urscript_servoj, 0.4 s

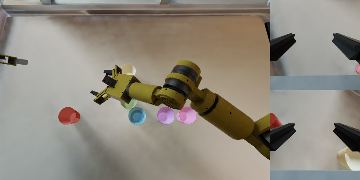R joints -27 90 38 -57 49 57 -5, 527 152 124, 33 65 -69, 88 -47 -1, 90. L joints 17 48 -47 -74 -57 101 -19, 618 505 151, 34 -8 -94, -24 -97 0, 89. Camera 334 -10 703, 26 1 -96, 1 -100 -1
servoj([-0.4785, 1.5699, 0.6655, -0.9941, 0.8611, 0.9891, -0.0843]) # right
rq_move(2) # right
servoj([0.2916, 0.8462, -0.8180, -1.2881, -0.9901, 1.7606, -0.3246]) # left
rq_move(5) # left

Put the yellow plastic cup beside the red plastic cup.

servoj([-0.4256, 1.4385, 0.6774, -0.9745, 0.8465, 1.1019, 0.0140]) # right
rq_move(0) # right
rq_move(1) # left
